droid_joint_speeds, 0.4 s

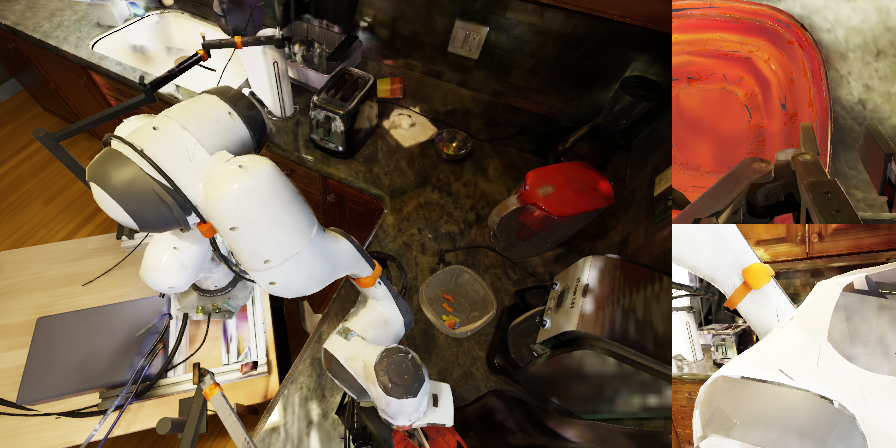R joints -23 10 -25 -137 5 160 -77, 364 -419 237, 10 -19 -98, -43 88 -21, 31. Camera 229 -403 1067, 11 51 -85, 98 -21 0

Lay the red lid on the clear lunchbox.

[-0.04, 0.08, 0.05, 0.02, 0.07, 0.05, -0.05, 0.66]
